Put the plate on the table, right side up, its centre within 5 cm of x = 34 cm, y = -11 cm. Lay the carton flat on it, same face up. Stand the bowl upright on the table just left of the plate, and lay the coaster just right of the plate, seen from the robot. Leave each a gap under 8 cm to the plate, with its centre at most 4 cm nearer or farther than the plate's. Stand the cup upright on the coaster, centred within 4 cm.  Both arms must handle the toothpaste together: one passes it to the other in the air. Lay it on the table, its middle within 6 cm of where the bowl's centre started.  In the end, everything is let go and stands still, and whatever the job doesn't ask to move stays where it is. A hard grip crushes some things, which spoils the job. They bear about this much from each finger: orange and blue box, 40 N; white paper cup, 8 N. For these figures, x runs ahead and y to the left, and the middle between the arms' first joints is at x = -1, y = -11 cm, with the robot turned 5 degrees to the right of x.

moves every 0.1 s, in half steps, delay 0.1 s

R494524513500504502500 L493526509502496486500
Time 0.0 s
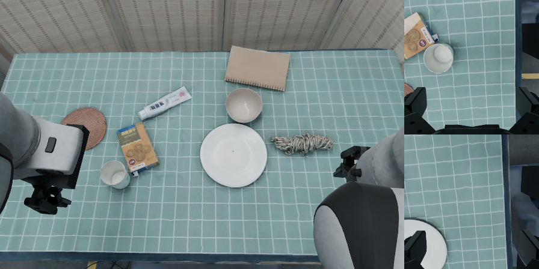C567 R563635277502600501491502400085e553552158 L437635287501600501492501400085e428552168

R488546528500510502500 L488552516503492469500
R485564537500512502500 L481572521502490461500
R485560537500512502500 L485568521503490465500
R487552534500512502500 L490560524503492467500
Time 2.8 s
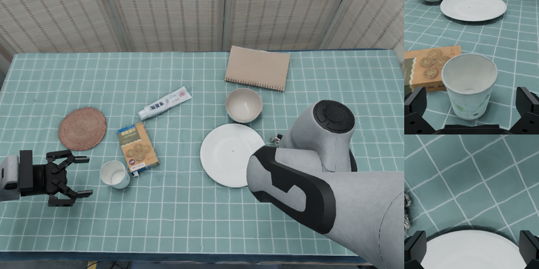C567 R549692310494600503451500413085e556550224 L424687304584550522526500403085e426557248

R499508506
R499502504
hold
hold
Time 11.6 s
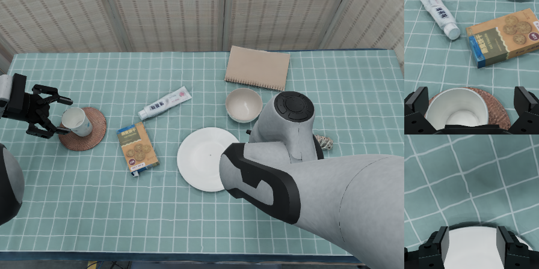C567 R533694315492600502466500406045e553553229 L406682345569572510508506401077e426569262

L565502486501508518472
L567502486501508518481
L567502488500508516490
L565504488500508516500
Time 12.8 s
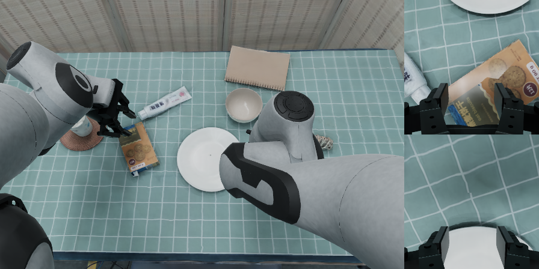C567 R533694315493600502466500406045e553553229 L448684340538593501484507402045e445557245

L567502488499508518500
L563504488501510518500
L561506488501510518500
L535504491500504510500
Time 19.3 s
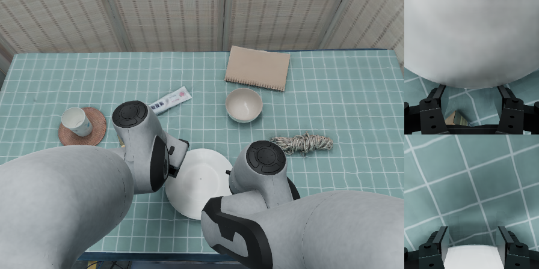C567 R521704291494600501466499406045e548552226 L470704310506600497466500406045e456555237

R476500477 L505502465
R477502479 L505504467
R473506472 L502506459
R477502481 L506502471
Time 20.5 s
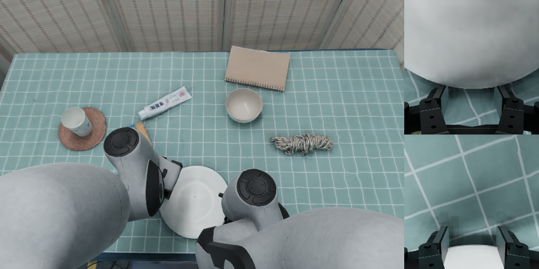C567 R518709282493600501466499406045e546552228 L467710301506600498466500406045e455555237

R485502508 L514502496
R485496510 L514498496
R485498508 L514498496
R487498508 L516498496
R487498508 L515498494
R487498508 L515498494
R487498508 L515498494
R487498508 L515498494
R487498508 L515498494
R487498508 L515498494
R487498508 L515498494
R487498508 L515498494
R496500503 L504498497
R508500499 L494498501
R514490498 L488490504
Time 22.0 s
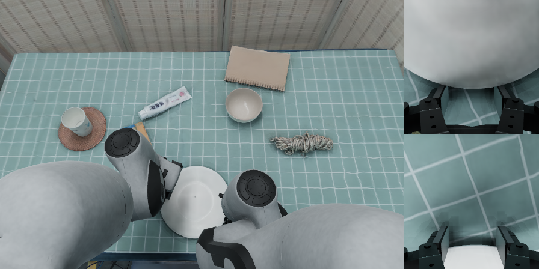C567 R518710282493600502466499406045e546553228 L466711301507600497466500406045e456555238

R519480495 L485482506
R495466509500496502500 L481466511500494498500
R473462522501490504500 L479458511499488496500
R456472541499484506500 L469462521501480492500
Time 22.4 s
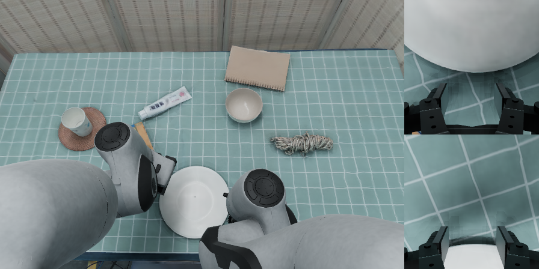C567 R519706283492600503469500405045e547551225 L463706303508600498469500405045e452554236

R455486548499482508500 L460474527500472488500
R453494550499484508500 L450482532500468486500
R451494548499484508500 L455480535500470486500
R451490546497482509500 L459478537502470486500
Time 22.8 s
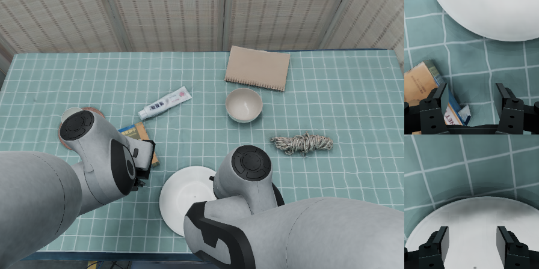C567 R509702293487599502481499402045e547552227 L454700309517599501490502401045e445551235

R453490550497482509500 L457480533502468486500
R455494549497482509500 L455480533500468486500
R453494548499482508500 L455478535500470488500
R451492548499482508500 L457478537500470488500
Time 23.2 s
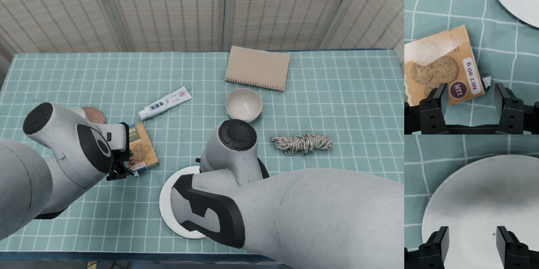C567 R499699303482598499494497400045e547555233 L444696317526596507515503401045e441551235

R451490548499484508500 L457480535500470486500
R453490550499484508500 L455480533500468486500
R453492548499482508500 L453480538502468488500
R453492548497482509500 L477490520501482494500
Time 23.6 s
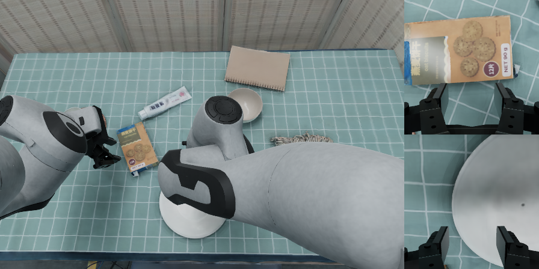C567 R489697312477597496507498400045e547559240 L434691324532594514538501408045e438551236

R451492550497482509500 L497500505
R451490552499482508500 L506504499
R451490550499482508500
R451492548499482508500
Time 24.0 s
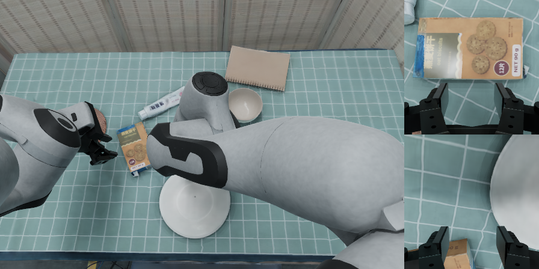C567 R480695322473596492521498402045e546565247 L433690326533593516543500410045e437551237

R451492548499482508500
R470496529499490506500
R474496526499492504500
R474494526499490504500
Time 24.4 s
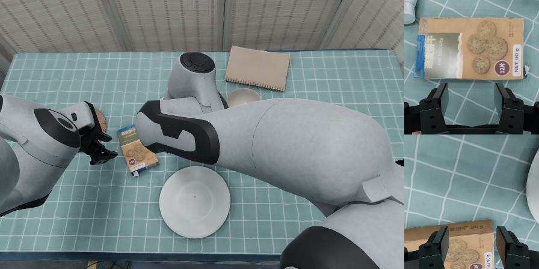C567 R472693330470595489531499405045e545571253 L433691326533593516543500410045e437551237

R467494534499490506500
R481498519499494504500
R488500514501494504500
R484496515501494504500
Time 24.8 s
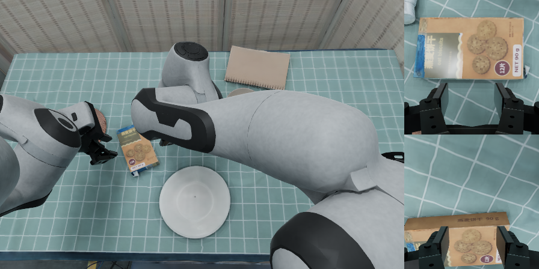C567 R467692335468594487537499407045e544575256 L433691326533593516543500410045e437551237

R483496519499494504500
R486500514
R488500512500496502500
R487500510500496502500
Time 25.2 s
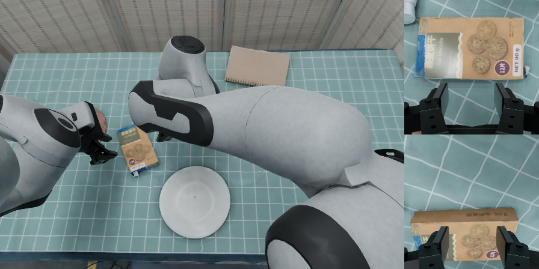C567 R465691337467593485540500408045e543578258 L433691326533593516543500410045e437551237

R487500510498496502500
R490500514499496504500
R493500509
R496500503
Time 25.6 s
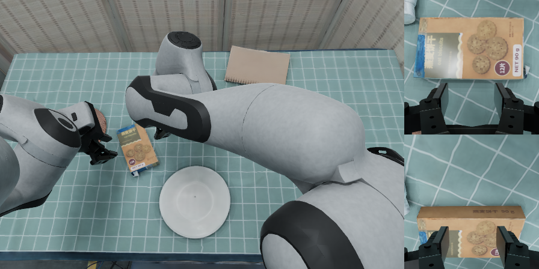C567 R463691339467593484542500409045e542580259 L433691326533593516543500410045e437551237

hold
hold
hold
hold
hold
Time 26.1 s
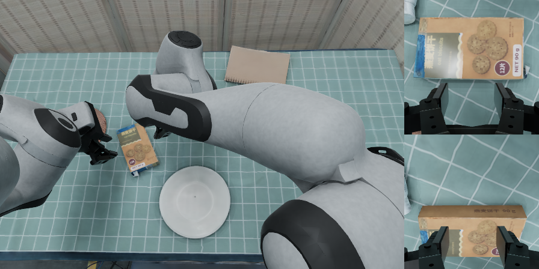C567 R463691339466593484543500410045e542581260 L433691326533593516543500410045e437552238

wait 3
R498528500 L500526500
R496554499 L502554500
R494572499 L502572502500502500500
R496566501 L505566505
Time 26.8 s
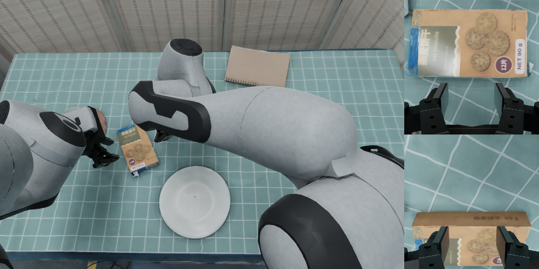C567 R462698339465592483542500409045e542584262 L433698325533593515542499409045e439554242

R496542503 L503542508
R498530502 L503530504
R498520502 L505516503
R498516502 L503512504
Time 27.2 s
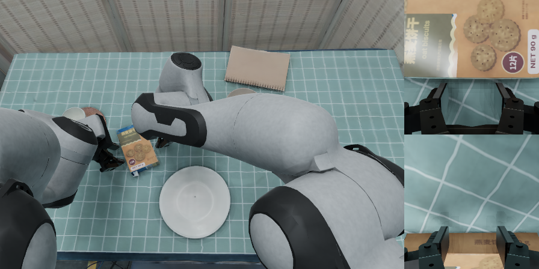C567 R461707338465592484542500409045e541589264 L434707326533593515542499409045e443560250

R496508501 L505506505
R494502499 L507502505
R492498499 L509498505
R494500499 L507498505
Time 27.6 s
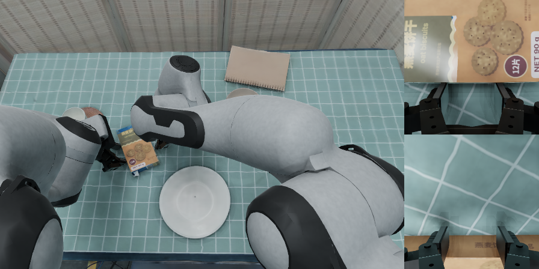C567 R460709338465592484543500410045e540590265 L435708327534593515542500409045e443561251

R496500499 L507498505
R493500497 L509498505
R491498495 L509498505
R489496496 L511496504
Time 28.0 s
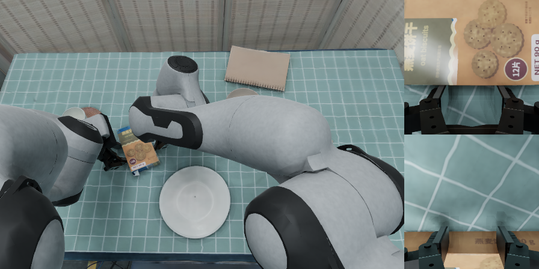C567 R459709338465592484543500410045e539590265 L435708327533593515542500409045e443561252

R491494495 L511492504
R491492495 L511488504
R491482495 L513478504
R491474493 L512470502
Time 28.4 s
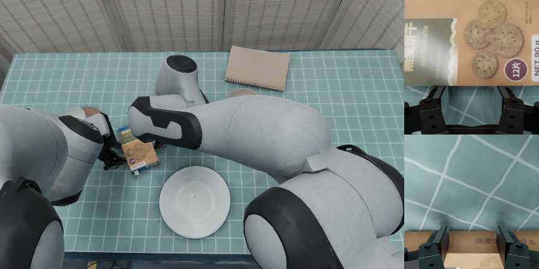C567 R459708338466593484543500409045e539589264 L435707327533593515542500409045e443560251

R491460493 L512458502
R491452491 L512450500
R491468491 L512466500
R492488489 L512486500
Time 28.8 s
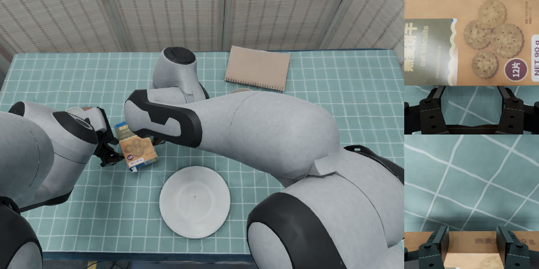C567 R459700339466593485543501410045e540586262 L435700328533593516542500409045e442557246

R491504491 L512502500
R491500493 L511498504
R489496496 L511494504
R489496494 L509496503
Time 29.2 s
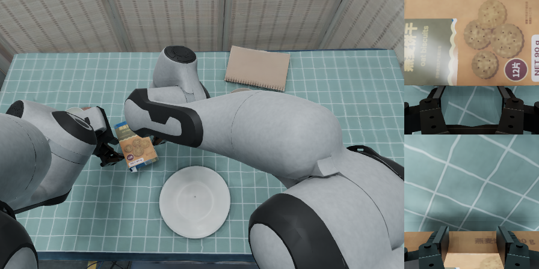C567 R459700338466593484542500409045e540585262 L436700327533593515542500409045e441556245

R489498492 L508496501
R489498494 L509496503
R489498494 L509496503
R489498494 L509496503
R489498494 L509496503
R489498494 L509496503
R489498494 L509496503
R508498474500504500500 L528496486502504498500
R527498455500508500500 L546496469502506498500
R542496443500508500500 L558496457502508498500
R538492445500508502500 L556496459500508500500
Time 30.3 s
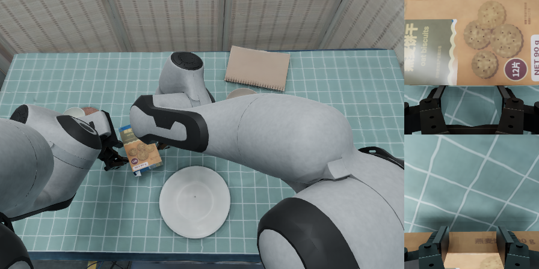C567 R465701333466593486539500408045e543580260 L441700323534593514539500408045e442555243

R532494448500508502500 L551496464500508498500
R534496448500508502500 L553498461500508498500
R534496446500508502500 L552496459502506498500
R534496448500508502500 L555496461502506500500
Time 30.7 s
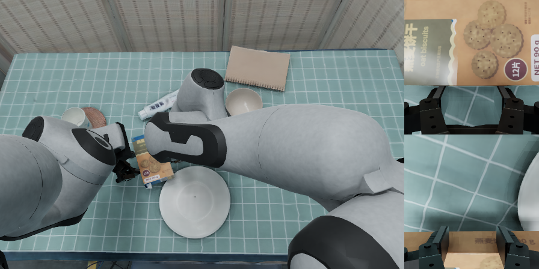C567 R475700324466593488534500406045e548572254 L450700315535593512534500406045e442552238

R534494448500508502500 L555496461500508500500
R534494448498506502500 L555496461500508498500
R533494450498506502500 L553496461500508498500
R535496450500508502500 L555496461502506498500
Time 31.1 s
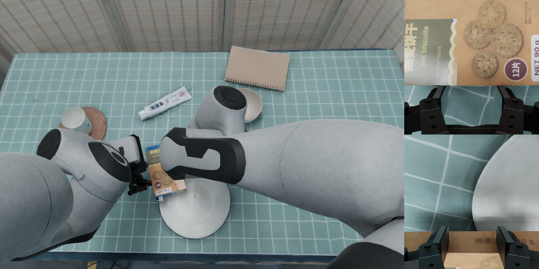C567 R485700314465593489529500404045e552565247 L460699307535593510529500404045e443551233

R534496448502508500500 L555496461502508498500
R534496448500508500500 L554496459500508498500
R533494450500508502500 L553496461500508498500
R531496453500506502500 L553496463500506500500
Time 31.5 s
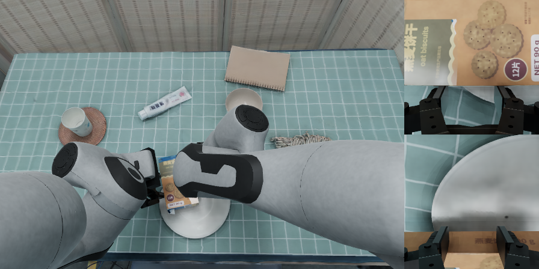C567 R494700305464593492523500403045e555559240 L469699299536593508523500403045e444549230

R515496469 L537498476
R508498474500504500500 L529498481500504498500
R508498474498506502500 L530498483501506496500
R515502467498506502500 L537500476499506496500
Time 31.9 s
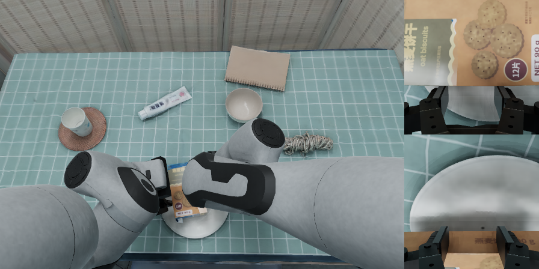C567 R501700299464593493520500402045e557556236 L475700294536593507520500402045e445549228

R506498477 L530498483
R496504488 L519506491
R493510493 L516510496
R493516493 L516514496
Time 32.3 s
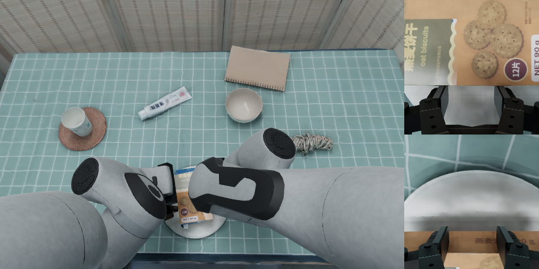C567 R504701295463593494518500402045e558555234 L479701291536593506518500402045e446549228

R493514495 L516512498
R491510495 L514508498
R489510496 L512510500
R490514498 L510512500
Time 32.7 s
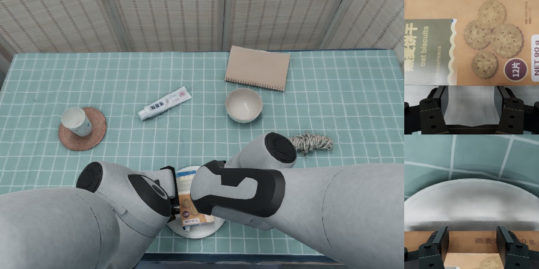C567 R505704294463593494518500402045e559556236 L479704290536593506518500402045e449550230

R490510498 L512508502
R488502500 L512500502
R488496500 L510496502
R488498498 L510496500
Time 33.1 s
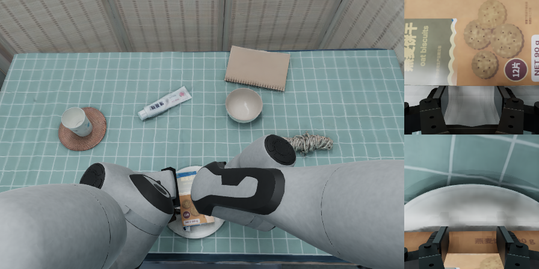C567 R505706294463593494518500402045e559557238 L480706290536593506518500402045e450551231

R488498498 L510496500
R488498498 L510496500
R488498498 L510496500
R488498498 L510496500
R488498498 L510496500
R487498496 L510496500
R488498498 L510496500
R488498498 L510496500
R487498496 L510496500
R498496498 L500496498
R510496500 L487494496
R512478502 L483476497
R511462504 L479458497
R480460515499506496500 L475444506500504502500
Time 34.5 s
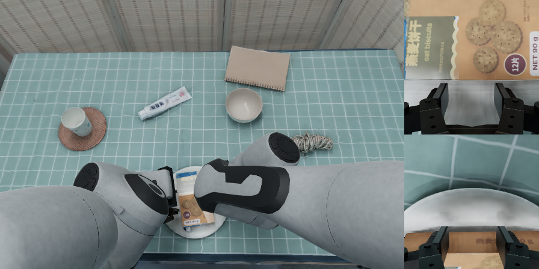C567 R507704295463593493518500402045e559557237 L478702290537593507518500402045e447550229

R453474525499512492500 L464444514501508504500
R438490532499512492500 L449462526499508506500
R445496537501512492500 L442476531499508504500
R451500538499512492500 L439490536499508506500
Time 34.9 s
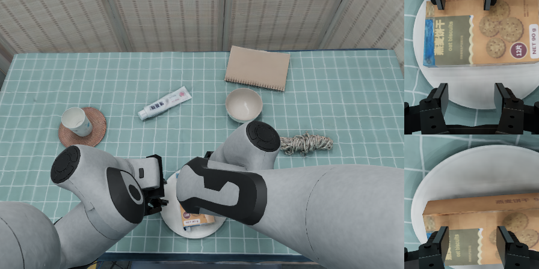C567 R497698300466594496510499401045e554555234 L471692294535594506513501401045e438546221

R445498539499512492500 L441492538499510506500
R441494538499514492540 L441496538499510506540
R447494537498514490540 L441498538499508504540
R447496537498512490536 L441498538499508504537
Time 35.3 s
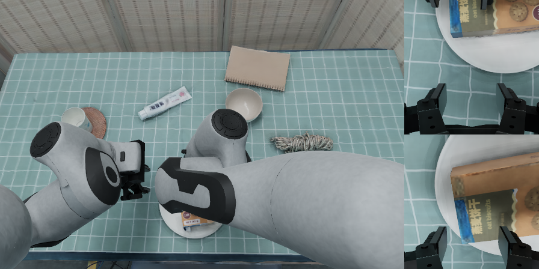C567 R485697307471596499500499400053e547558238 L459691303532595504506502400052e435546223

R445496539498512490528 L441496538499508506529
R445496539499512492519 L439496538499508506521
R447494539498512490511 L441498538499510504512
R447494539498514490500 L439498536499510504500
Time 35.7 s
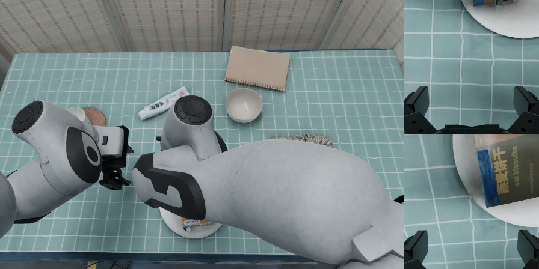C567 R474696315476597500491498400083e540562242 L447689311528596502501502400083e434548227

R445494539498514490500 L439498538501508504500
R445496537501512492500 L441498538501508504500
R445496539500512490500 L441498538499508504500
R445494539498512490500 L441498538499508506500
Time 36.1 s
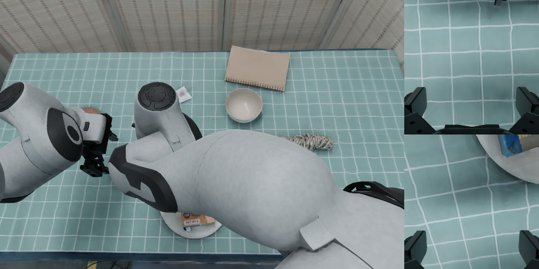C567 R462695322481598502482498402085e532567245 L434689319525597501495503400085e434550233

R445492539498512490500 L441496538499510506500
R448494541501514492500 L441498536499510504500
R447496539500514490500 L439498538499508504500
R443494537498512490500 L439498538501508504500
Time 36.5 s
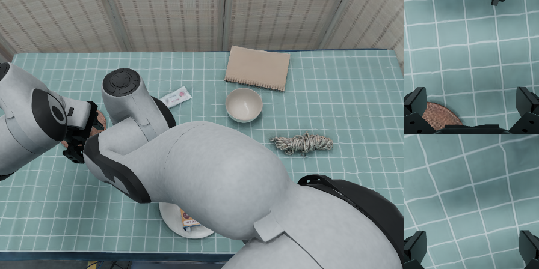C567 R450694329487599503472499404085e524575248 L423688328522598500488502401085e434552240

R443490539498512490500 L441496536499508504500
R470494527501508494500 L441496536499508504500
R494498511 L439496540499508506500
R506500501 L441498538501508506500
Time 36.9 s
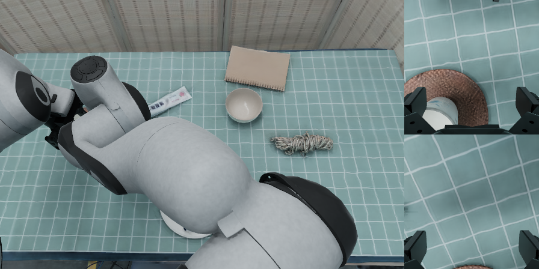C567 R441693335492600503466500406085e517583250 L411687336518598499483502402085e433556246

R504496501 L441498538499510504500
R502496500 L439498538499510504500
L437496538499508504500
L441500538501508506500
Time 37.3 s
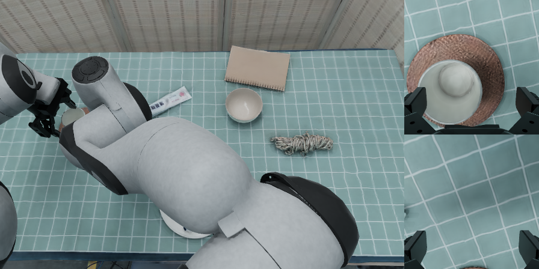C567 R441693335492600503466500406085e517582250 L399686345515599498476502403085e431561254

L441502536499510506500
L465504522498506502500
L469508519498504502500
L469508519500506502500
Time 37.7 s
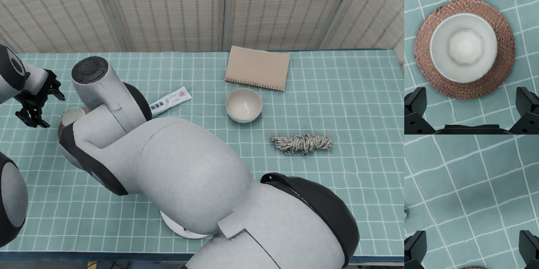C567 R441693335492600503466500406085e517582250 L389686351512599497471501404085e429566260

L459510523501506504500
L476508512
L485510506
L487512506500504502500
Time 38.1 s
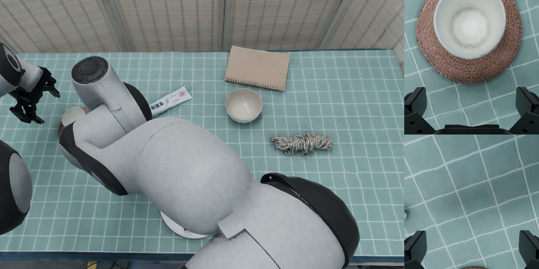C567 R441693335492600503466500406085e517582250 L384688355510599497469501405085e427570263

L481516507
L485514506
L489510506500502500500
L487510506
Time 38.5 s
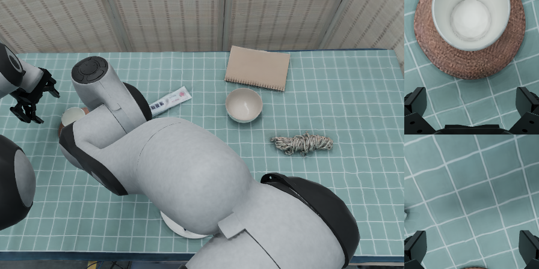C567 R441693335492600503466500406085e517582250 L382691356509600497467500406085e426572265

L486510504500502500500
L488510504
L492506503
L496502501
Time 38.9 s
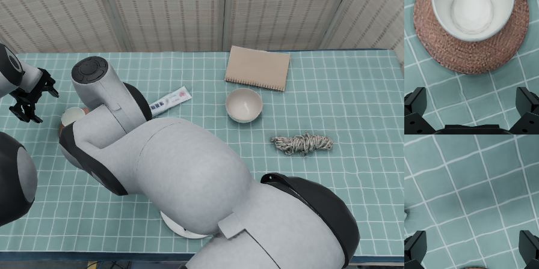C567 R441693335492600503466500406085e517582250 L380692358509600497466500406085e425574267

L497500496
L497500496
L495500497
L495500497
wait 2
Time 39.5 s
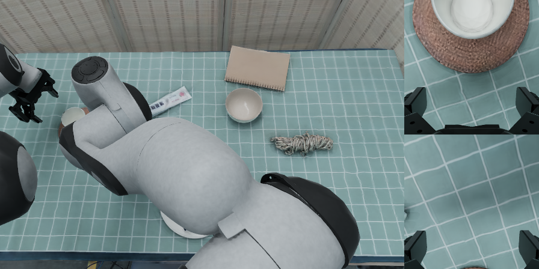C567 R441693335492600503466500406085e517582250 L379693358509600497466500406085e425574267

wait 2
R496524501 L498524500
R492548501 L496548501
R488566504 L494566503
R487562508 L495564505
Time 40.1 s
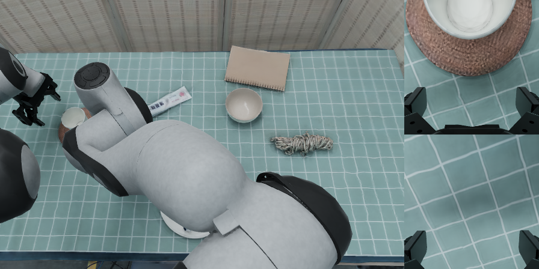C567 R441699335492600503466500406085e516585251 L379699357509600497466500406085e425577269

R491550507 L499552504
R493550505 L500550502
R494540503 L500540502
R495528505 L501526504
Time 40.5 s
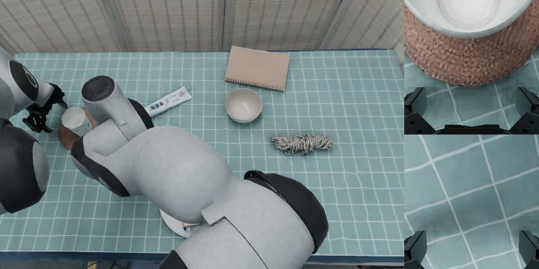C567 R439710335492600503466500406085e513592254 L379710357509600497466500406085e424582272

R495512505 L501512504
R495510505 L500510502
R496508503 L508510499
L516504496
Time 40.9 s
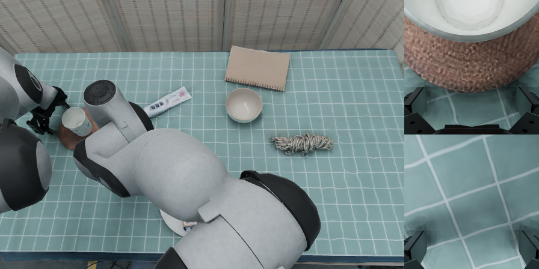C567 R439713336492600503466500406085e512595255 L380713357509600497466500406085e424584273

L527500492
L534500487
L534500487
L532500487
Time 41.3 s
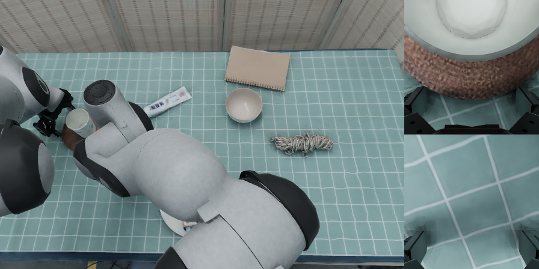C567 R439713336492600503466501406085e512595255 L386713355509600497466500406085e426582272

L533500489
L533502489
L534502487
L532500487
